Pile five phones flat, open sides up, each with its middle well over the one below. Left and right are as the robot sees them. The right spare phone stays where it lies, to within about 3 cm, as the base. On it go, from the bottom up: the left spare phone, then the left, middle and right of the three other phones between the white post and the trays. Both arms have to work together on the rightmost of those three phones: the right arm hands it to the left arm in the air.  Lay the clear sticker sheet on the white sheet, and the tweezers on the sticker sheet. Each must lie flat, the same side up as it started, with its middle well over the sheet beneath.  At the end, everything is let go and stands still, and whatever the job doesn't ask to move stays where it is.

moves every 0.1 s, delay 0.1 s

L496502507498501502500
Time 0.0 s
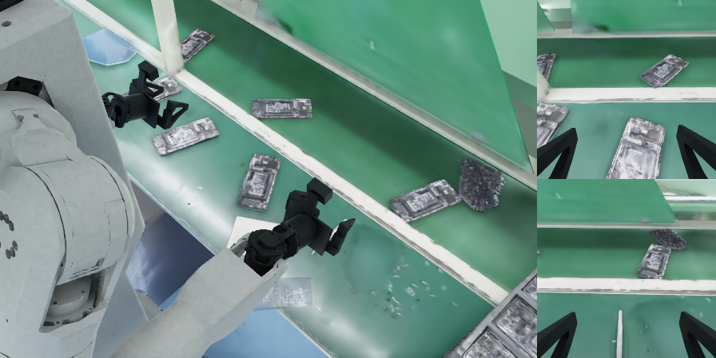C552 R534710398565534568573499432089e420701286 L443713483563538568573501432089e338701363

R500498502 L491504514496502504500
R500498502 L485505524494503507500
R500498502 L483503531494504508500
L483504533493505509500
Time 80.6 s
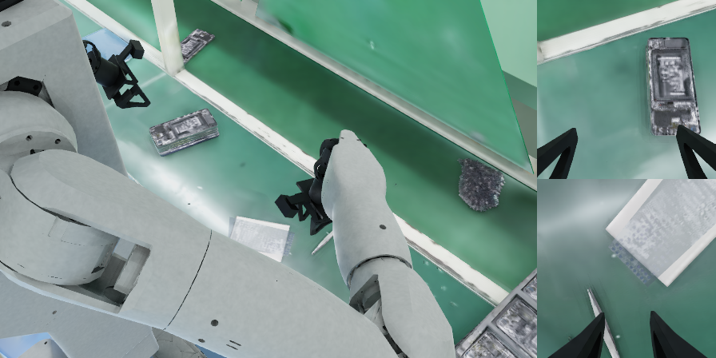C552 R523735403477596485448500585037e539658305 L421716490555579528546499411089e297619471

R523504503502485497500
R518503502502488498500e506490506
R511506501501492499500e506490505
R510505502501495499500
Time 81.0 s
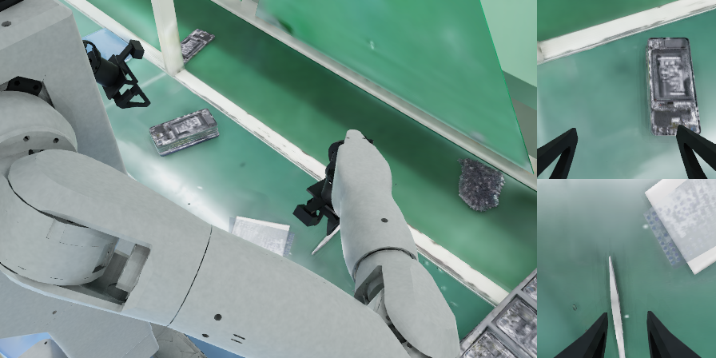C552 R530738403483597483431501573034e540656308 L421716490555579528546499411089e297619471

R510504504501497499500
R505506501
R503506502501498500500
R503506501501497500500e503495503
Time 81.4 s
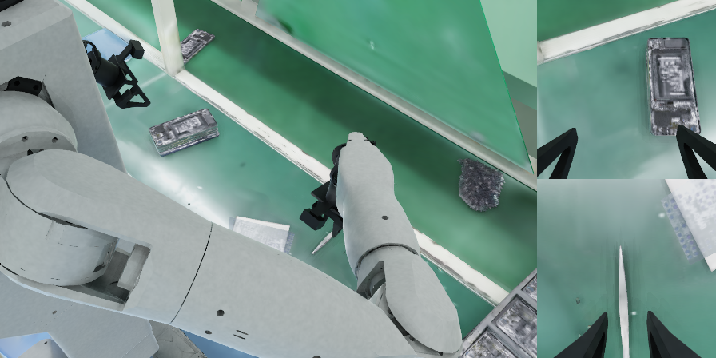C552 R533740404485597483428501569034e541655309 L421716490555579528546499411089e297619471

R504507500500497500500e504493504
R504504500
R506498504
R502497503
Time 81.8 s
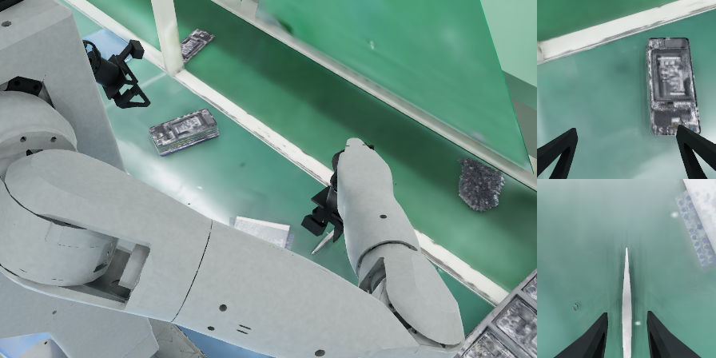C552 R534743403485597482426501567034e542654310 L421716490555579528546499411089e297619471

hold
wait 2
R502502502501498500491
R503505503501498500491
R502506502500499499495
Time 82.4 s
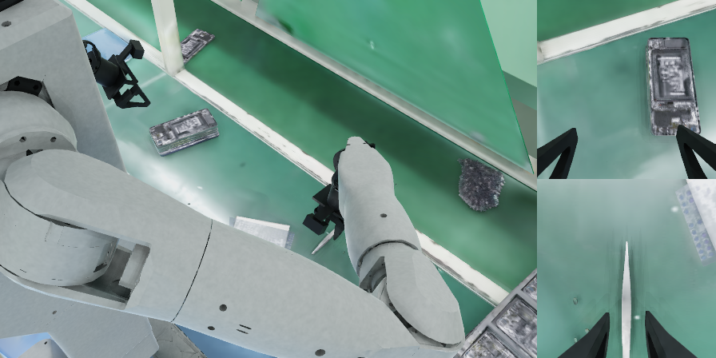C552 R535743404486598483425501566028e542654310 L421716490555579528546499411089e297619471

R500506501e503495506
R498507500e504493505
R502505500
R504503502
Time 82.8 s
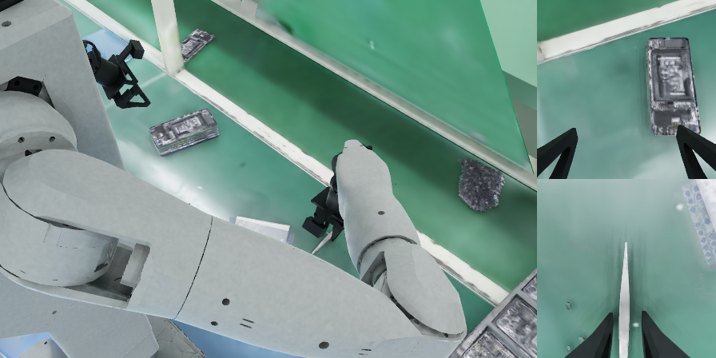C552 R535746404486598483424501565025e542653312 L421716490555579528546499411089e297619471

R501505500
R499503500500500501476e503495503
R499502500500500501476e503495503
R496503503501501502487
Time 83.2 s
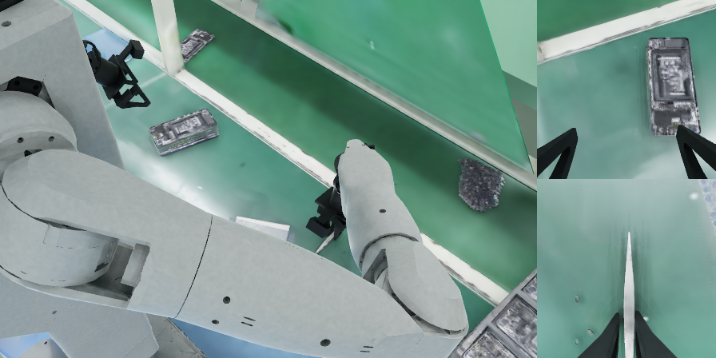C552 R537746404488598482424503565010e543652313 L421716490555579528546499411089e297619471

R494503502501501502494
R494502502501501501494e501498503
R495501502501500501494
R496496502
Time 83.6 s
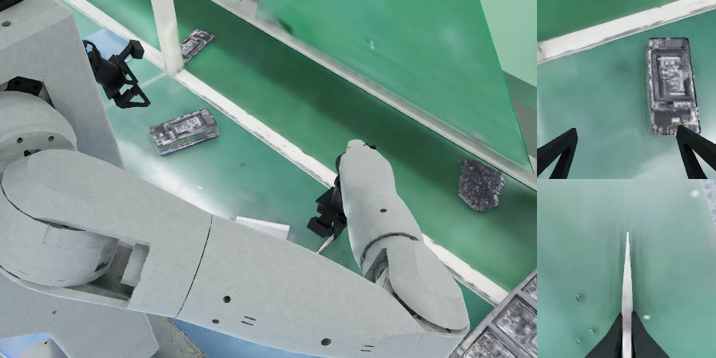C552 R537746404488598483424502565007e543652313 L421716490555579528546499411089e297619471

R496491501
R499481500
R500473501
R503472500
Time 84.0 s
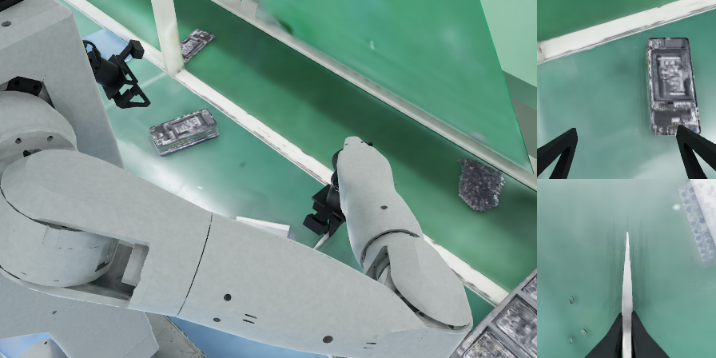C552 R534743404486597483424501565007e544650313 L421716490555579528546499411089e297619471

R505474500
R503485499e505488498
R501494500e503492500
R501498500
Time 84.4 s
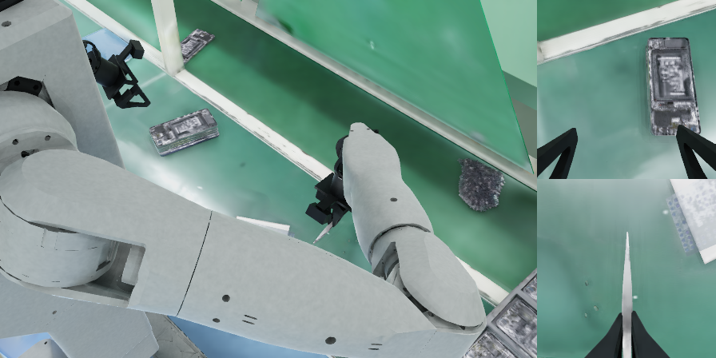C552 R536734405487598483424501565007e546646311 L421716490555579528546499411089e297619471

hold
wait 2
R494500499500505500494
R488500499500509500494
R480501498500513500494
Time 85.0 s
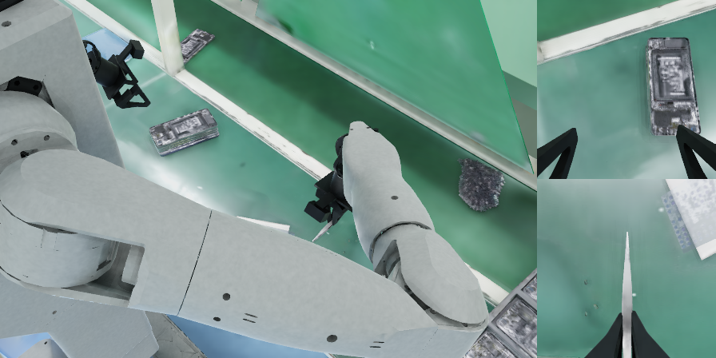C552 R534734405486598484427501569007e546645311 L421716490555579528546499411089e297619471

R476501497500516500494
R474501497499518501494
R474500496499518501494
R474500497500518500494
